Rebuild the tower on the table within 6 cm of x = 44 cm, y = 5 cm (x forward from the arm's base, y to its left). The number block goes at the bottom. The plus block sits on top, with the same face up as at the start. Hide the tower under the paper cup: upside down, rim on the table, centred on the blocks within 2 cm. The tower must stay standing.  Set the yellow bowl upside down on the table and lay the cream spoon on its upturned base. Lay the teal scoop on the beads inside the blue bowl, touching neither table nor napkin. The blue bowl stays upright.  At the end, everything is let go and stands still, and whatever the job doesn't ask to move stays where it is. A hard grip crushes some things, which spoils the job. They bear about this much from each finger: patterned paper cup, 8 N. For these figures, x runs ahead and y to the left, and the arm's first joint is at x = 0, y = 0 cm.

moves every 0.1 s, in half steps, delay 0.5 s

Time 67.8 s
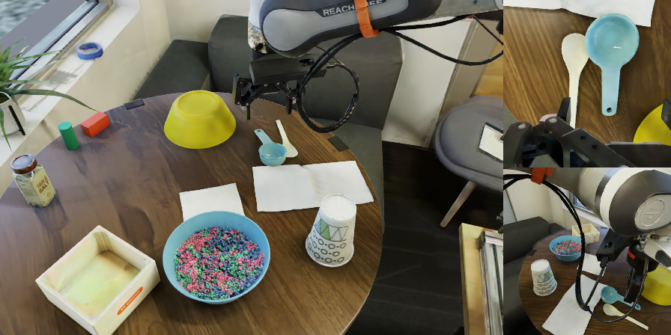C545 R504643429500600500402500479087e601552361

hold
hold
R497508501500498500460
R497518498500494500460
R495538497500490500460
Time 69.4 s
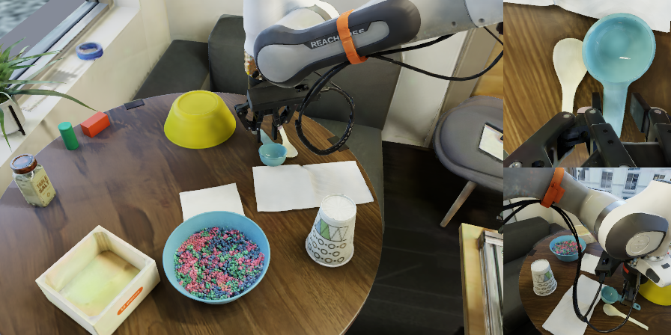C545 R504658428502600499403502476034e597555363

R499504497502494504500
R502504497
R503500495
R503496495
R505494496
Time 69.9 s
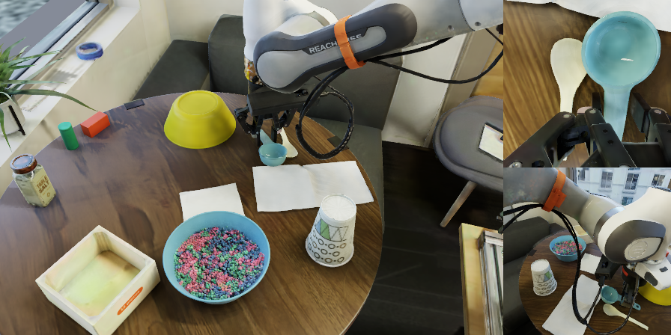C545 R503659428502600500403501475034e597556363

R504492498
R503494499
hold
hold
hold
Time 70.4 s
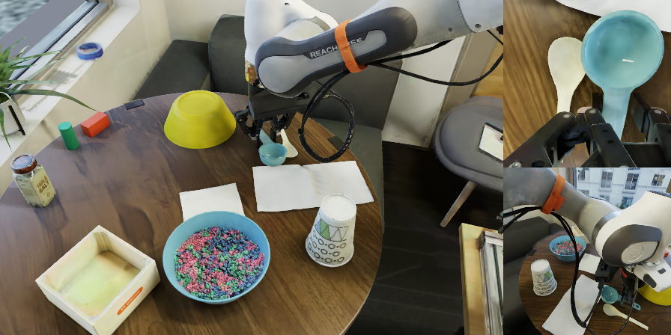C545 R503660428500600500404500473034e597556363

hold
hold
hold
R499502502500500500465
R499502502500500500465
